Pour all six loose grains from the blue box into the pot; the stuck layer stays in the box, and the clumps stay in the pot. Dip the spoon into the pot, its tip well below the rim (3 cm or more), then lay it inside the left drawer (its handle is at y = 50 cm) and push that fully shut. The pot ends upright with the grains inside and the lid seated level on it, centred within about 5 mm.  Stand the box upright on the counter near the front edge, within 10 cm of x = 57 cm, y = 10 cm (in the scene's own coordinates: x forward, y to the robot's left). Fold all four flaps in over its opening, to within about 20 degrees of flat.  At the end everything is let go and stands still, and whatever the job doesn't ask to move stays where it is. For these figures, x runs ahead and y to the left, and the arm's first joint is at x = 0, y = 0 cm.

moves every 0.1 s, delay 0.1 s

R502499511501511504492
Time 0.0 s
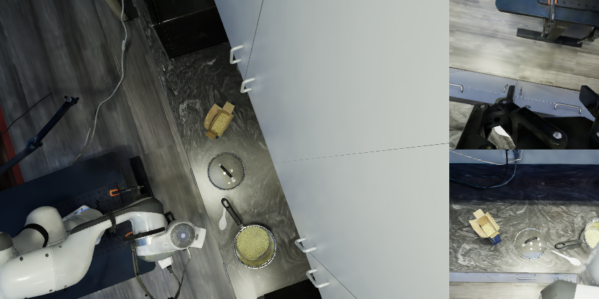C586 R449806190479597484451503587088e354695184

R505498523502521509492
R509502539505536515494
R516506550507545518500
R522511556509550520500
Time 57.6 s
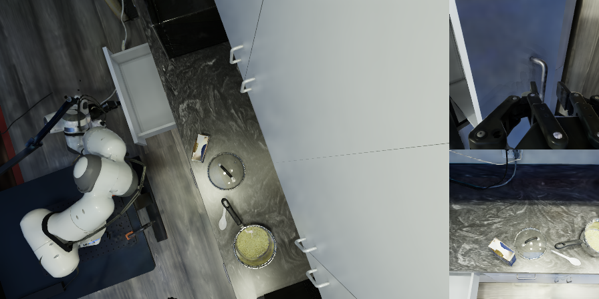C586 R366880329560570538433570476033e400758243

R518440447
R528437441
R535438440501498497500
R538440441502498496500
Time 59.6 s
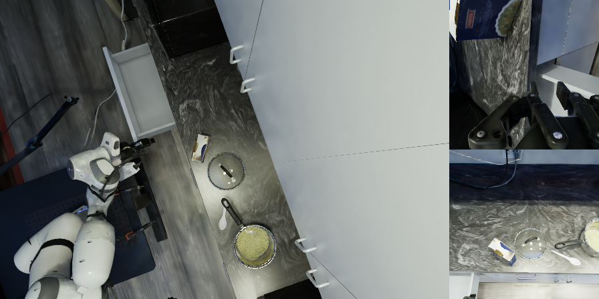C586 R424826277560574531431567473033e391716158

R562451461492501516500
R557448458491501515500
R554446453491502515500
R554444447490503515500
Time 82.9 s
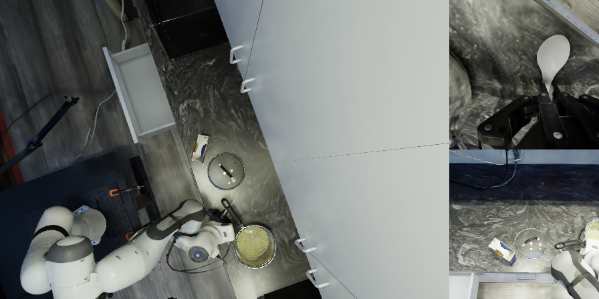C586 R498849201526593526423504564011e396713178

hold
R502499501
hold
R501495501
R501490501
R498478501
R495467502
R480459490499502503490
R465455477497505505490
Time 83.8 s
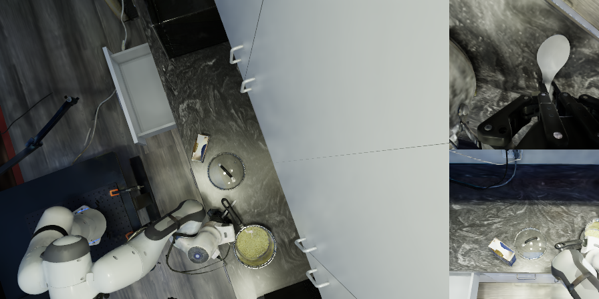C586 R499844202527592526424504564011e393711179

R449457460495510506490
R438460447494513507490
R454455442496522502490
R473448441499530497490
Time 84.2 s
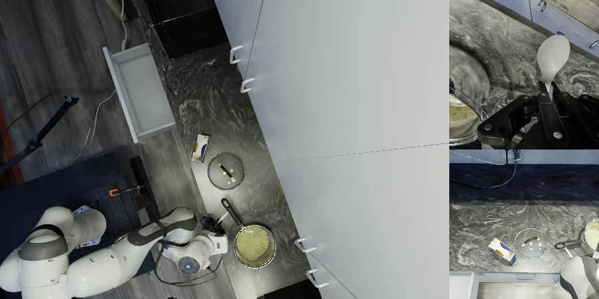C586 R490833192527594522431503572011e381704181

R506444450503536490490
R531444460505538485490
R552452471506538481490
R564461478507536480490
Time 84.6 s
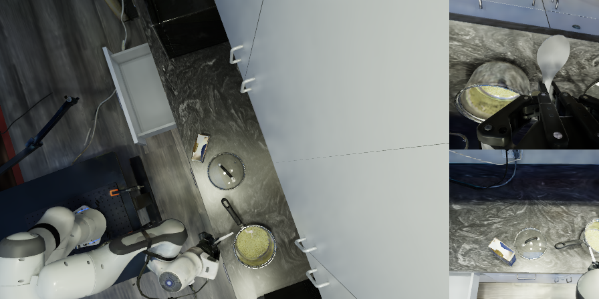C586 R492816176542590512461506592011e369699183

R576472484507532479490
R586482488507529479490
R591494490506525479490
R594502491505523479490
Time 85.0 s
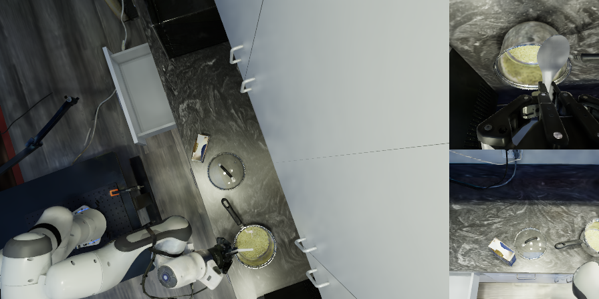C586 R511805171562578499495505600011e375701183

R582510493503518483490
R570514495501513486490
R549511496499508491490
R532506496499505495490
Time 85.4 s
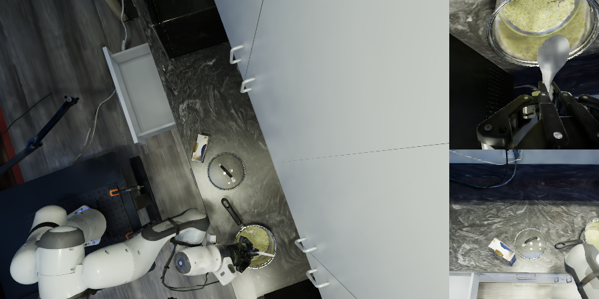C586 R530806169573567490514499599011e391709185

R520502496498502497490
R513498498
R510498499
R508500499
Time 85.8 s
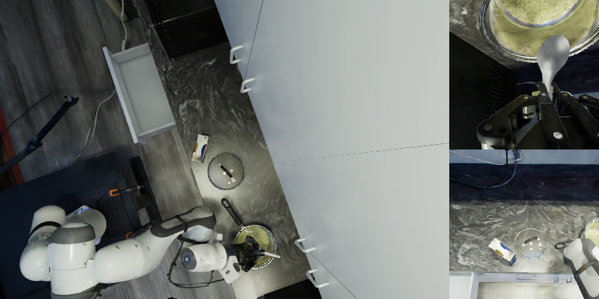C586 R535807168575565488517499599011e396713187

R507501500
R505502500
R503502500
hold
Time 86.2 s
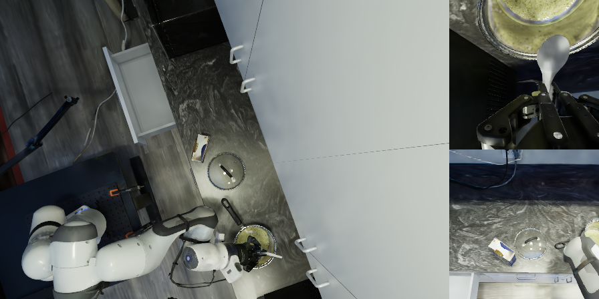C586 R536807168575564487517500599011e397714187

hold
hold
hold
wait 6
R496515501
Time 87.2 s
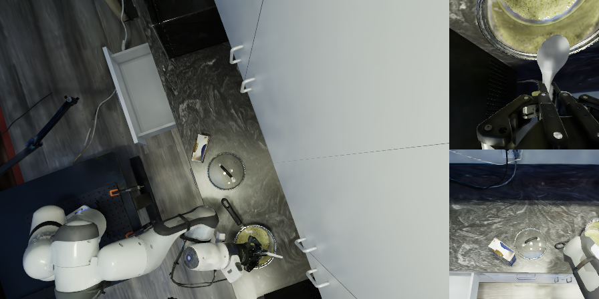C586 R537807168575564487517500599011e398715187

R493531501
R492544501
R491553500
R492554500
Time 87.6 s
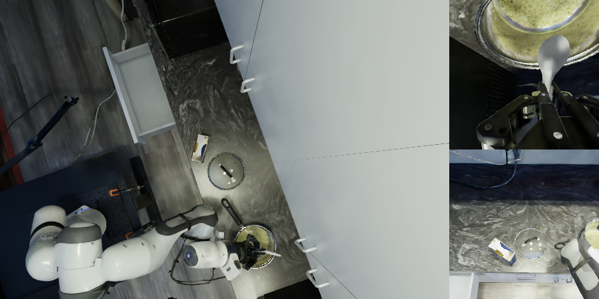C586 R535814169575564486518500598011e400717186

R493551502
R496535502
R498520503
R500507504
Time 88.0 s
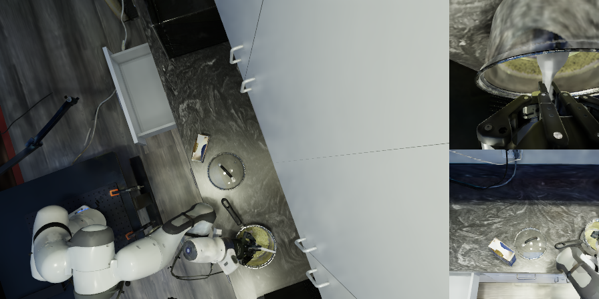C586 R533828168575565485518502598011e406723183

R502500504
R502499504
R501499502
hold
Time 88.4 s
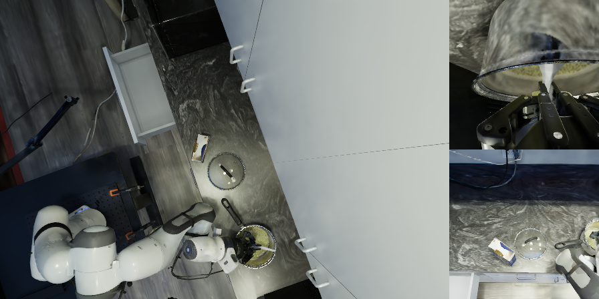C586 R533829169575564486517502599011e407723182

hold
hold
R499502501
R499502501
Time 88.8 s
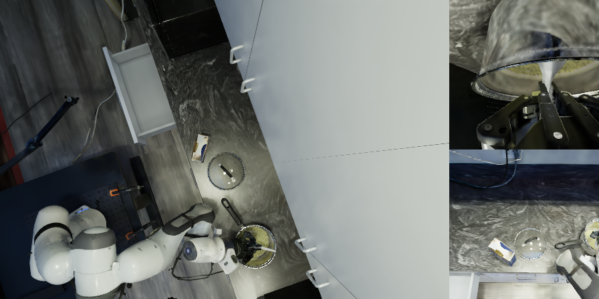C586 R534828169576564487517500599011e406723182

R499502501
R499502500
R499501500
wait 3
R500489500
R502478500
R505457499
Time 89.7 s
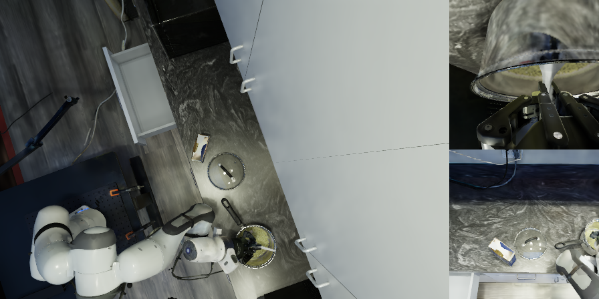C586 R534828169576564487517500599011e406723182

R507439499
R500429509501496503490
R492424520500492506490
R473440542499483510490
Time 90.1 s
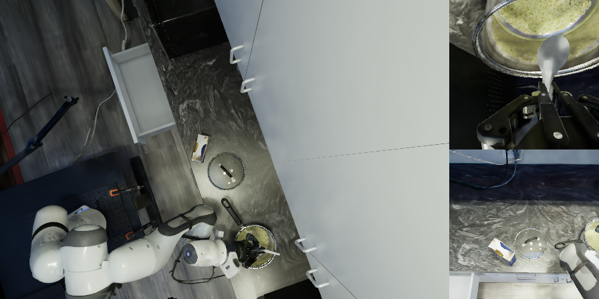C586 R536814169576563488516500599011e400717184

R455457559498477513490
R440475572497472515490
R433486576496469516490
R430491574494468515490
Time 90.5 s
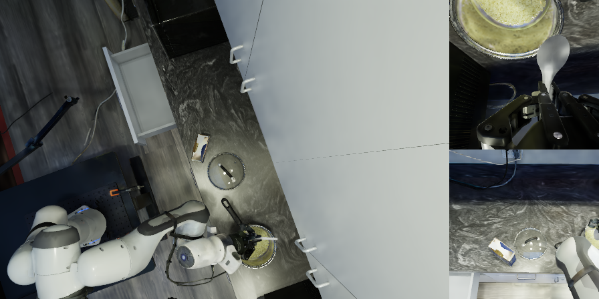C586 R529801187571571503495502600011e387707186

R429493572494469514490
R429495570493470512490
R429496570494471511490
R429498570494472510490
